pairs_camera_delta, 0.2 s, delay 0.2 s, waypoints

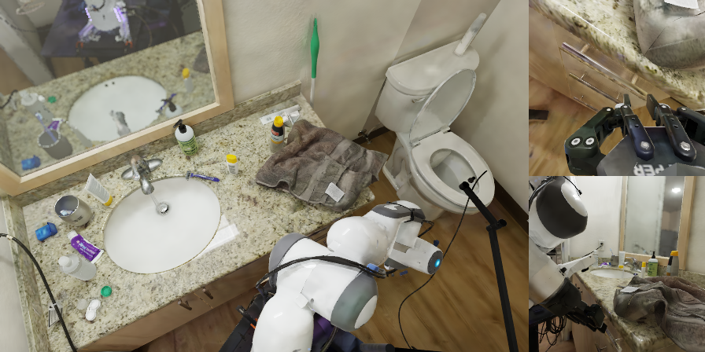R 335 176 1225, -37 -17 91, 57 -82 8, 30. Camera 1151, 0 -45 -89

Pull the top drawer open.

position x=-14 y=+13 z=+4 rotation rx=+17.4 ry=+6.8 rz=-21.0 grip=+1
